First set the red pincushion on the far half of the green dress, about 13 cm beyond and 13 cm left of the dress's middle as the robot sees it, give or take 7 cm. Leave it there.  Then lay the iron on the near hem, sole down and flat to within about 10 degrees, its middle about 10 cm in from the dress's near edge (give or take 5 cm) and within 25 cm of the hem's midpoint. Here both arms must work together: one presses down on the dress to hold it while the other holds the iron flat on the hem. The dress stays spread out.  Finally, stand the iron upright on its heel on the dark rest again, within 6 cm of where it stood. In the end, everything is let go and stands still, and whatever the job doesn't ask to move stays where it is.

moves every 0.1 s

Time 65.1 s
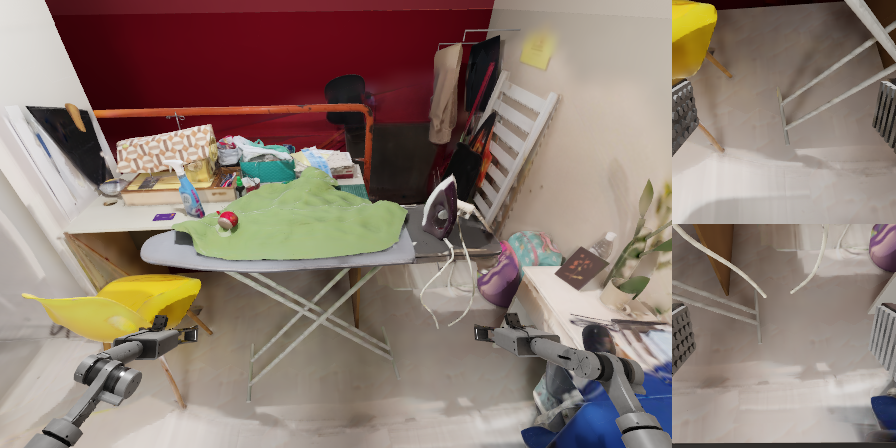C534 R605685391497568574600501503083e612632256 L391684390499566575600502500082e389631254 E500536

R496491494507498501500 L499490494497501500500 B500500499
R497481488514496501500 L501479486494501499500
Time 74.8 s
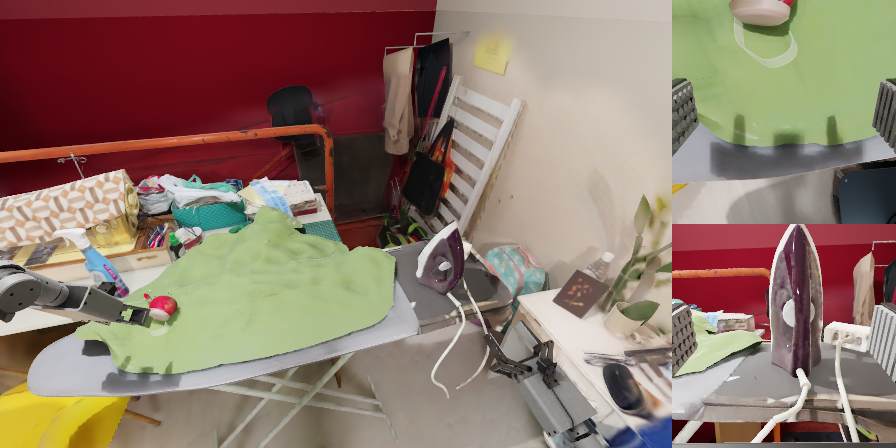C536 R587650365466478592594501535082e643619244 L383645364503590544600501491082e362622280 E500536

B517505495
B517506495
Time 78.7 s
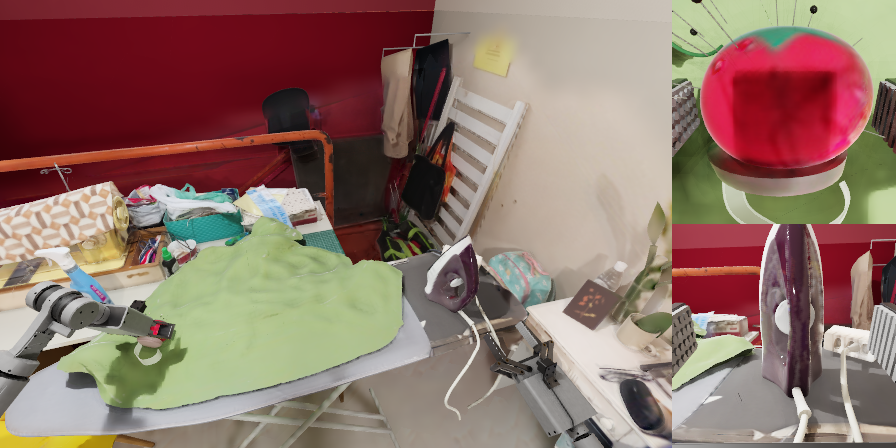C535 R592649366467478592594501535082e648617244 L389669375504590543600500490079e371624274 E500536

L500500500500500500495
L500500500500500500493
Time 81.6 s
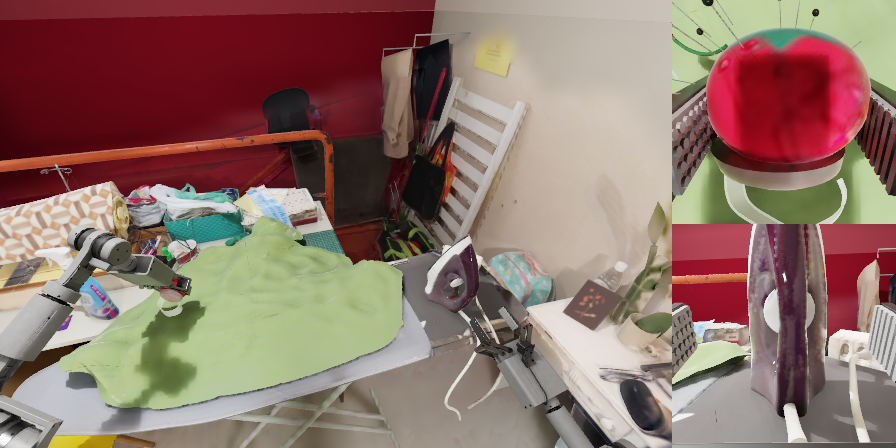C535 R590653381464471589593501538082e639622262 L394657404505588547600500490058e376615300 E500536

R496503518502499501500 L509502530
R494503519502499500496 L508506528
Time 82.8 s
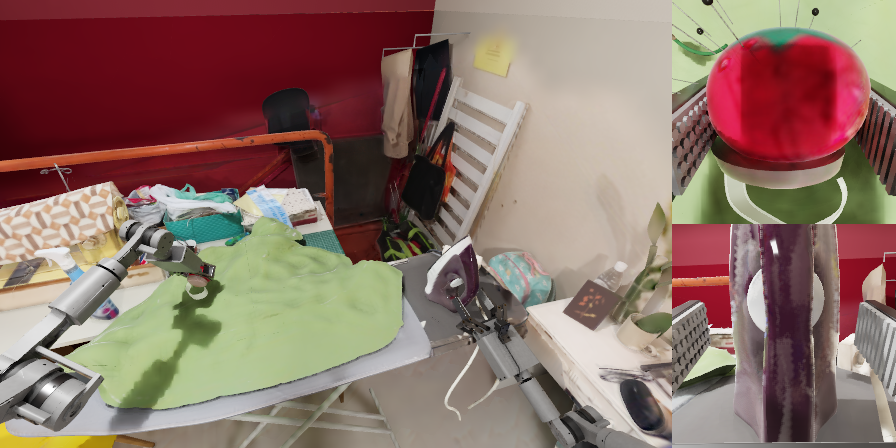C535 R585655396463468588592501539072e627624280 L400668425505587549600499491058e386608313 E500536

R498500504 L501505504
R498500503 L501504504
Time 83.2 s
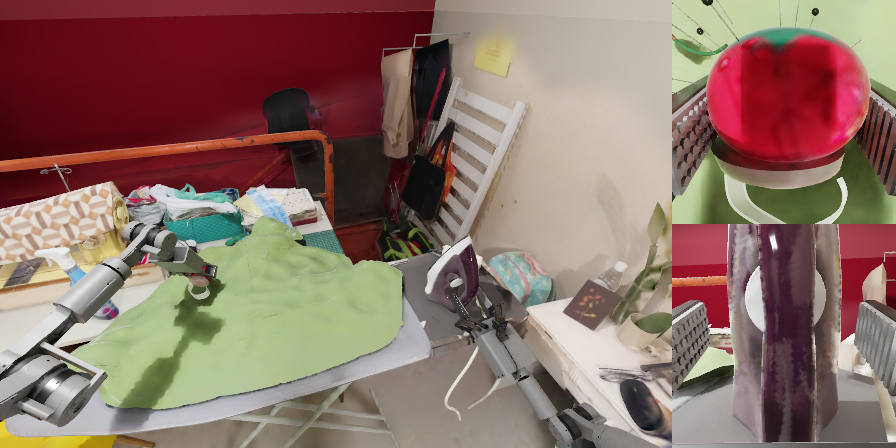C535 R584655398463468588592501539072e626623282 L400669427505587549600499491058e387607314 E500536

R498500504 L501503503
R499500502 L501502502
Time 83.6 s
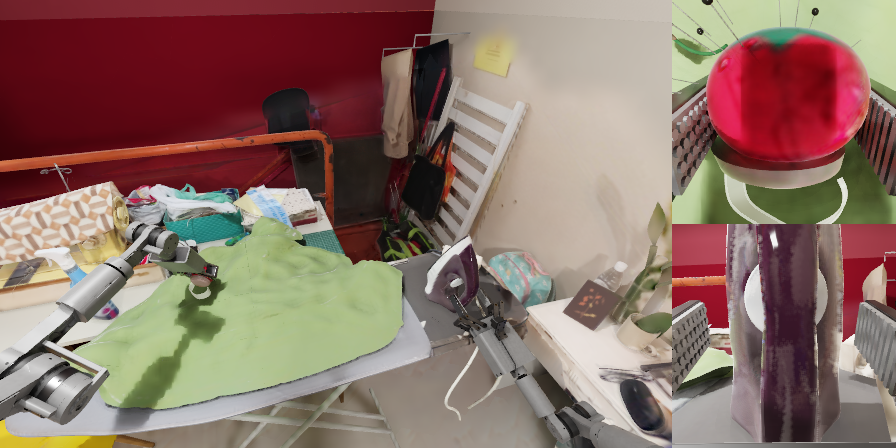C535 R584655398463468588592501539072e625623283 L401670428505587549600500491058e387607314 E500536

hold
hold
R500500500500500500485 L500500500500500500523
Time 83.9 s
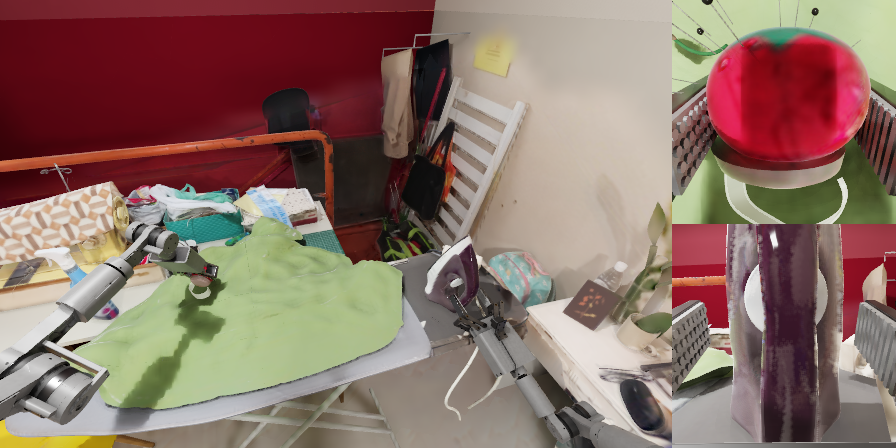C535 R584655398463468588592501539070e625623283 L401670428505587549600500491060e387607314 E500536

R500500500500500500485 L500500500500500500523
R500500500500500500460 L500500500500500500518
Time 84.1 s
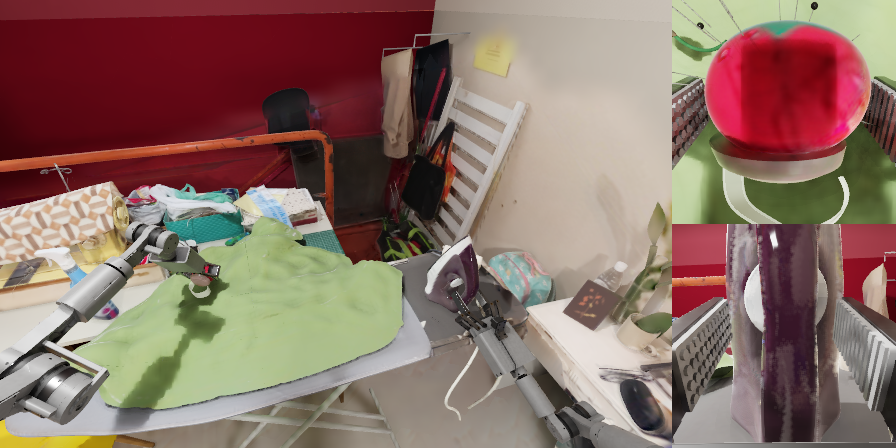C535 R584655398463468588592501539048e625623283 L401670428505587549600500491076e387607314 E500536

R500500500500500500460 L500500500500500500506
R500500500500500500460
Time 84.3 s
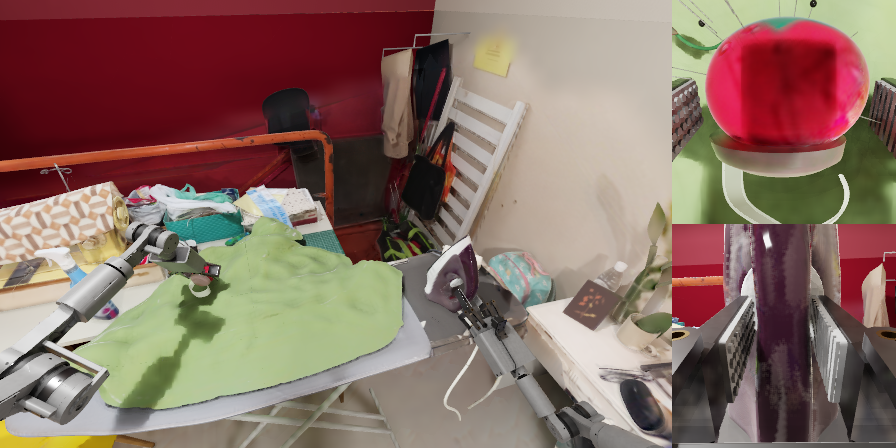C535 R584655398464468588592501539029e625623283 L401670428505587549600500491079e387607314 E500536

R500500500500500500472
R500500500500500500472
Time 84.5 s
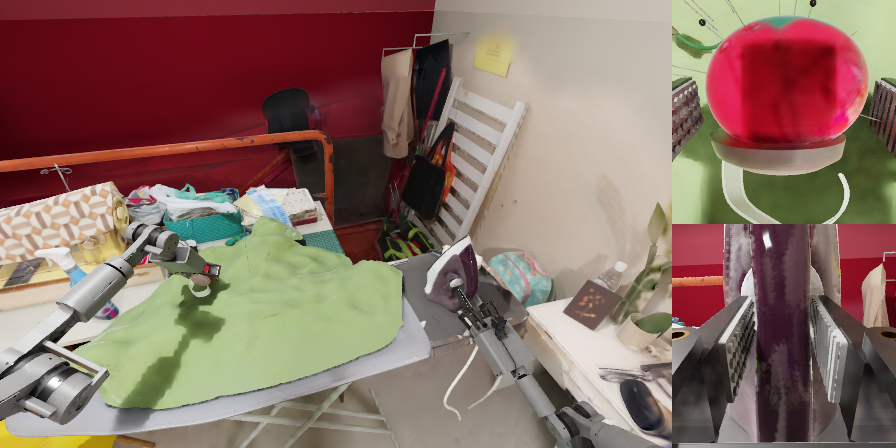C535 R584655398464468588592501539029e625623282 L401670428505587549600500491079e387607314 E500536

R500500500500500500472
R499496503 L500489498
R497491507 L499478495
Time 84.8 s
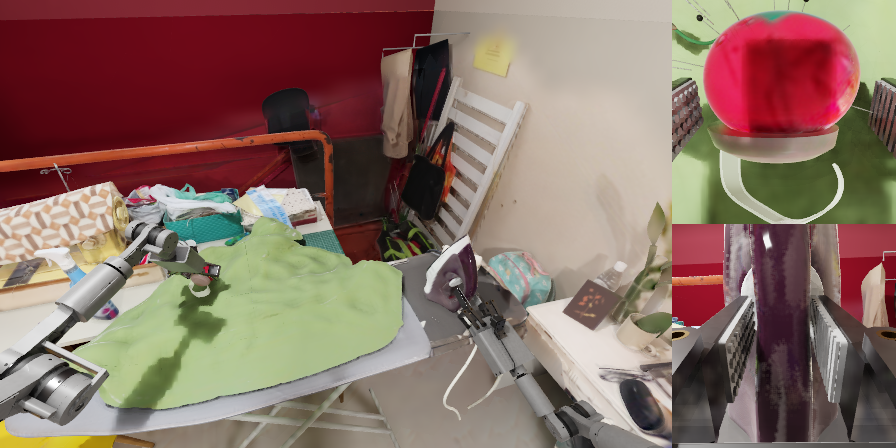C535 R583655399464469588592501538029e625623282 L401668426505587549599500490079e387607314 E500536

R497487507 L499474494
R498485507 L499475494
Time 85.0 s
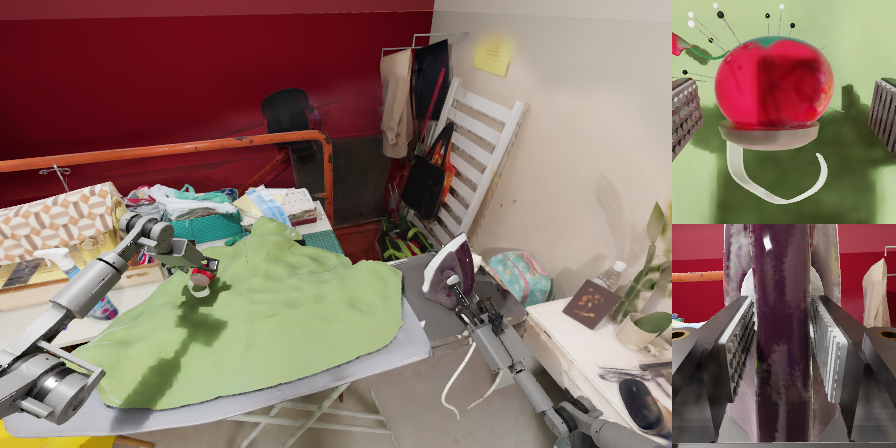C535 R582654401463471588592501539029e627623281 L401662425505587549599500490079e386606314 E500536

R498480505 L499476494
R498474505 L499475494
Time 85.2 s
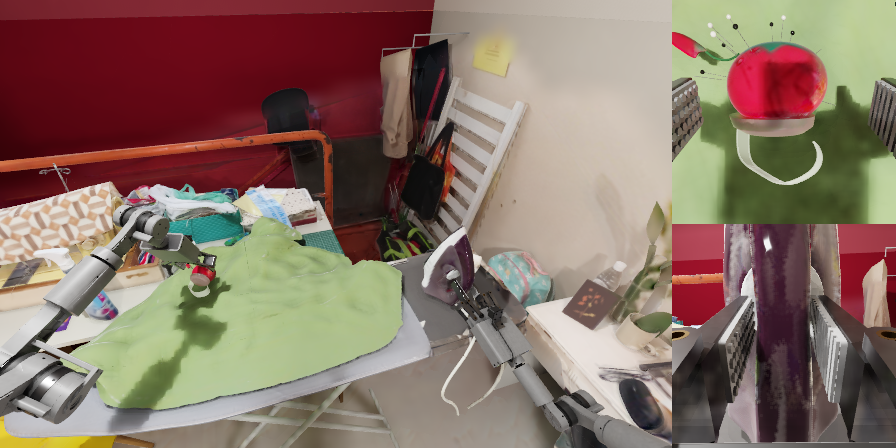C535 R582650402463471588592501539029e630623280 L401656424505587549599500490079e385606314 E500536

R499478503 L499486497
R500485501 L500496501
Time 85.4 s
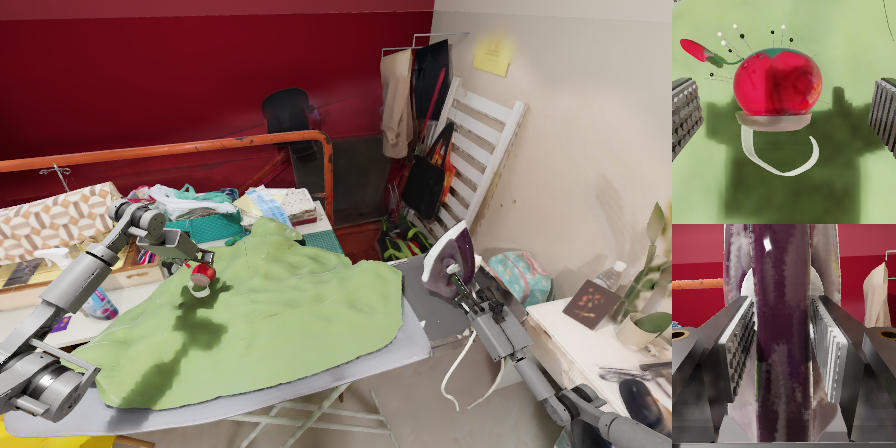C535 R582646403463471588592501539029e633622278 L401654423505587549599500489079e384606314 E500536

R500489501
R500490501
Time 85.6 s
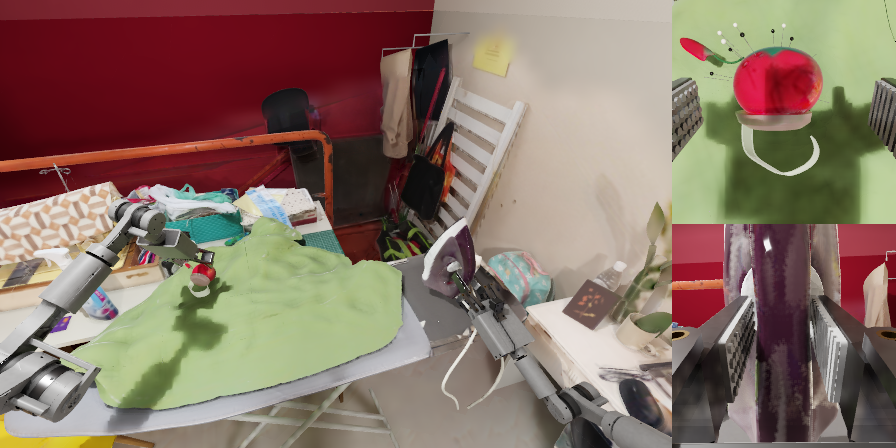C535 R581645403463471588592501539029e634622277 L401654423505587549599500489079e384606314 E500536

R500491500
R500492500
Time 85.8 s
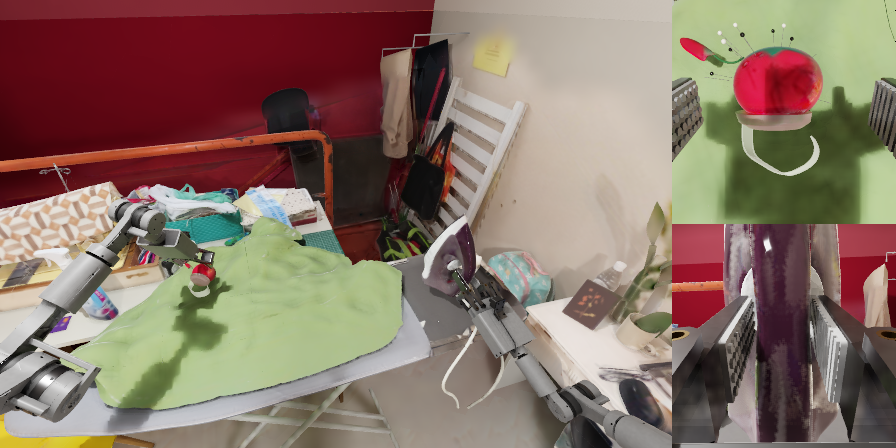C535 R581643403463471588592501539029e635622277 L401654423505587549599500489079e384606314 E500536

R500492501
R500492501
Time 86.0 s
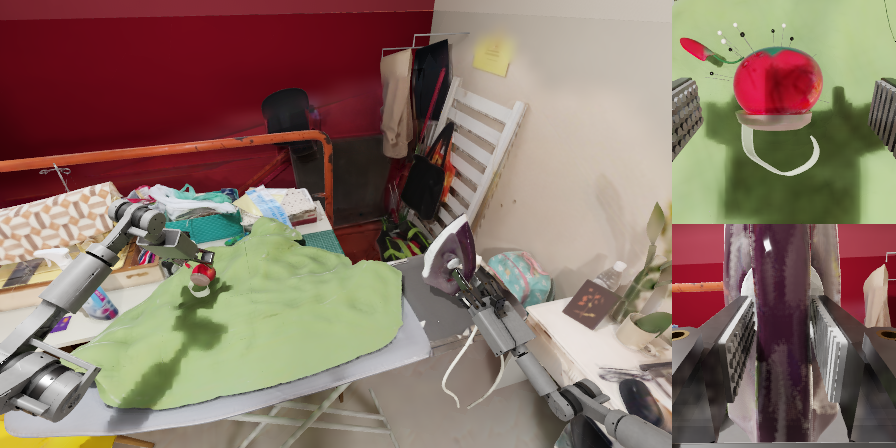C535 R581642403463471588592501539029e635621276 L401654423505587549599500489079e384606314 E500536

R501492501
R501495501
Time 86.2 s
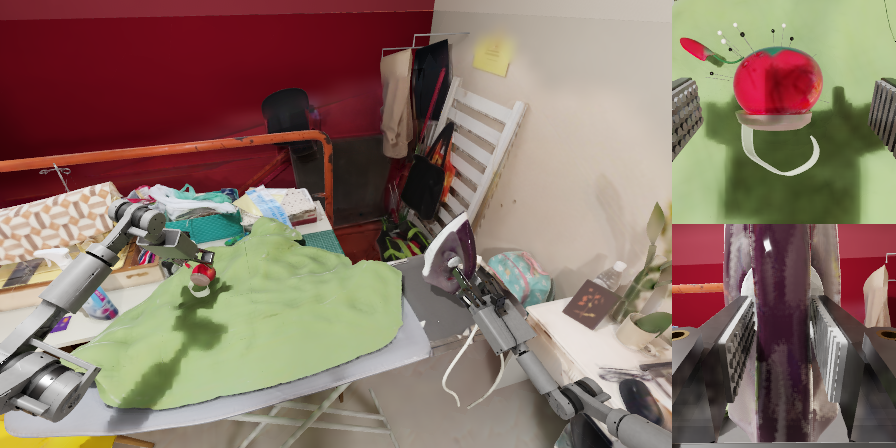C535 R581641403463471588592501539029e636621276 L401654423505587549599500490079e384606314 E500536

R500497500
R500497500
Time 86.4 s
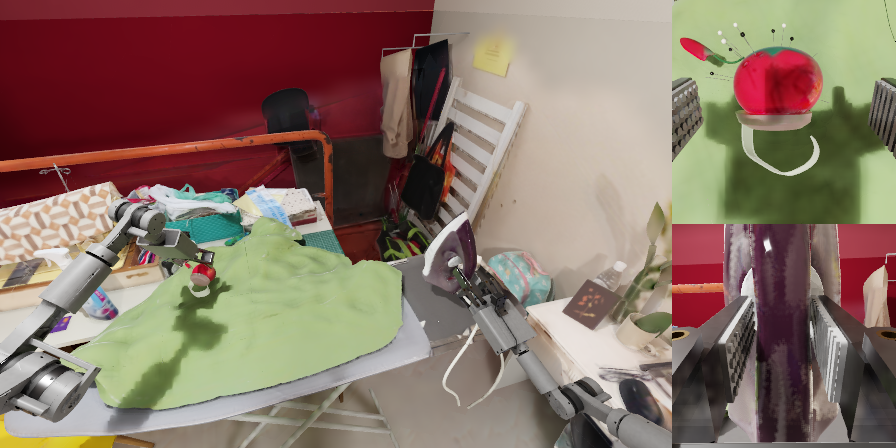C535 R581641403463471588592501539029e636621276 L401654423505587549599500490079e384606314 E500536

R500498500
R500498500
R501497501
R500498501
hold
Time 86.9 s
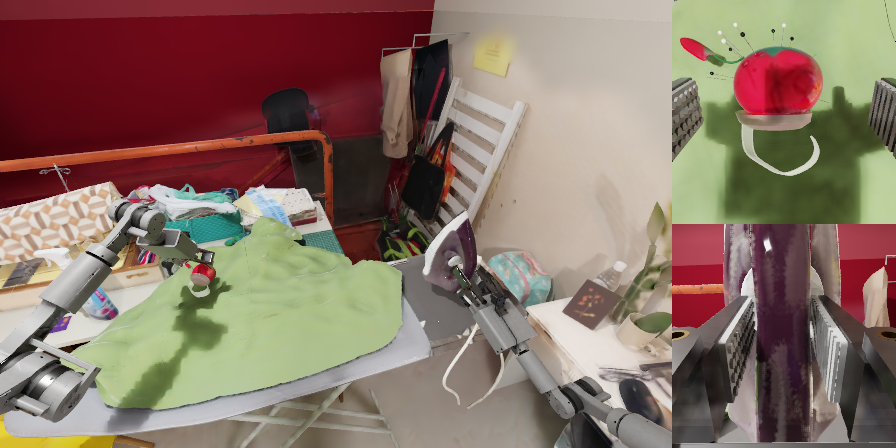C535 R582641403463471588592501539029e636621276 L401654423505587549599500490079e384606314 E500536

hold
hold
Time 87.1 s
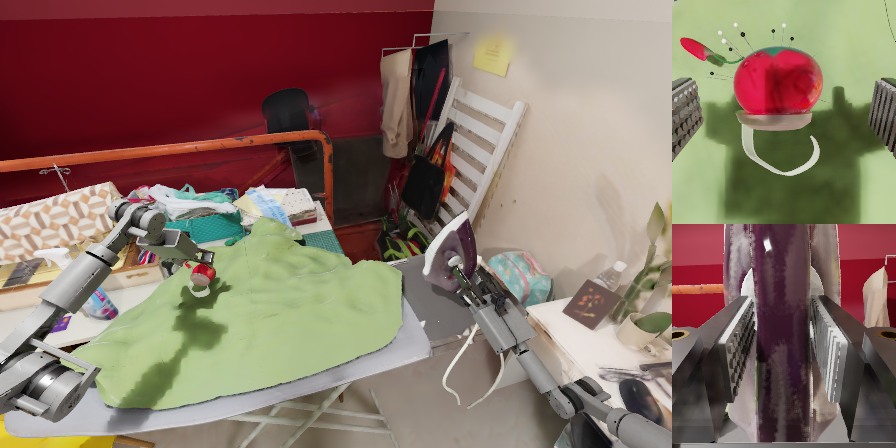C535 R582641403463471588592501539029e637621276 L401654423505587549599500490079e384606314 E500536

R493493498496496498490 L504500485500500500492
R485487496491492495490 L509499471500500500492
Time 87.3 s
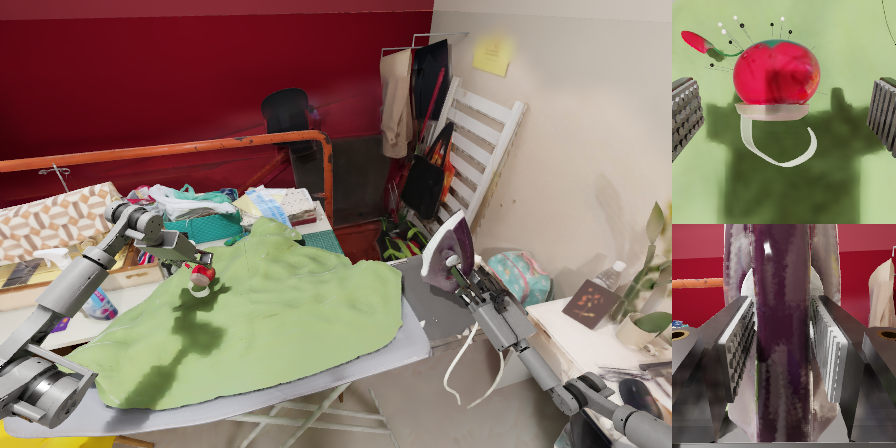C535 R579639403459476588591501542029e641619275 L401653419505587550600500490075e384608312 E500536

R488488496494493496490 L507501476500501500493
R487490496494493495490 L506501476500501500489
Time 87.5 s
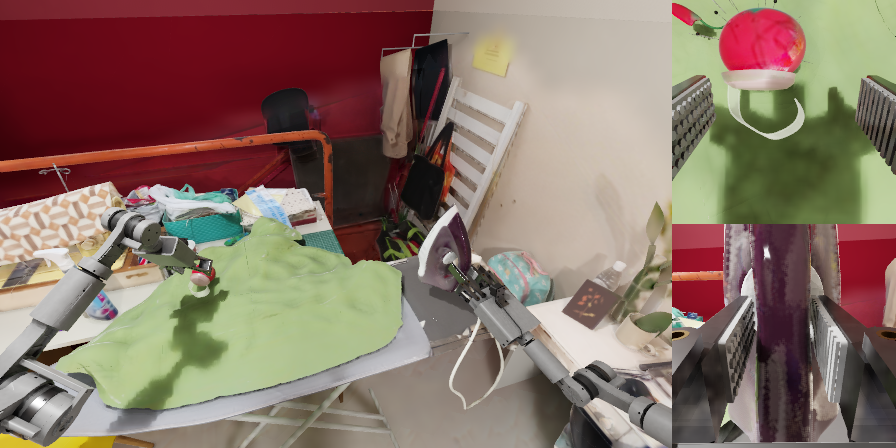C535 R577637402454482587588500547029e647615275 L403653414505587549599500490068e383611308 E500536

R481490495491492494490 L508500469500500500491
R486490495494494495490 L507501476500500500493
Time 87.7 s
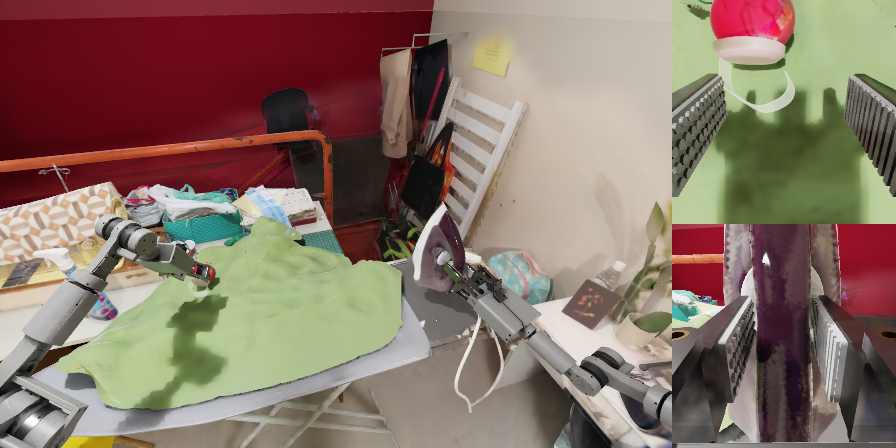C535 R573635401449489585586500552029e653610277 L405653408505587549599500490059e383614304 E500536

R484492496494494494490 L507501476500500500490
R478494495491492493490 L509500469500500500491
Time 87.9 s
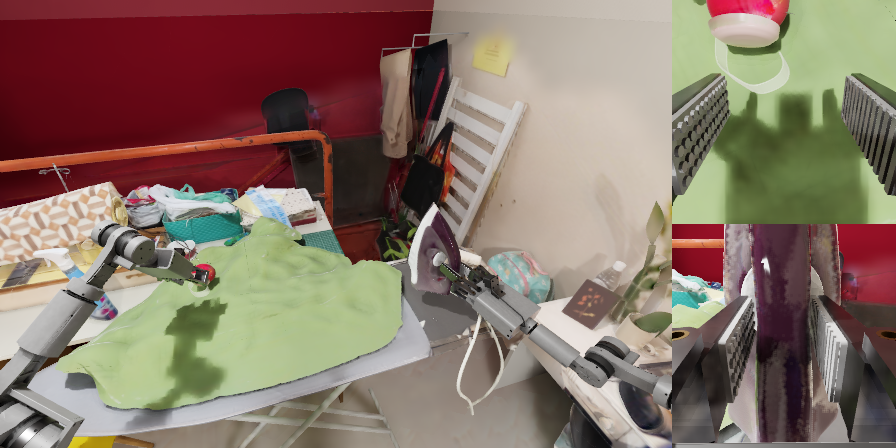C535 R569634400444498583583499556029e657606279 L406653403505587550600500490053e383616301 E500536

R483494496494494495490 L507501476499501500493
R481495496494494493490 L507503477499501500491
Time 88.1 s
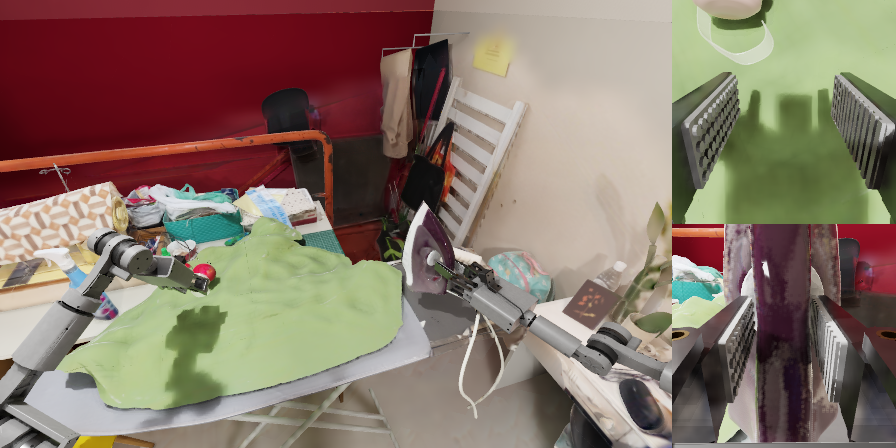C535 R565633399440504580580498560029e660602282 L408653397505587549599500489047e383618297 E500536

R473498493490493491490 L509504470499501500492
R482496495494495495490 L505504480499500500493
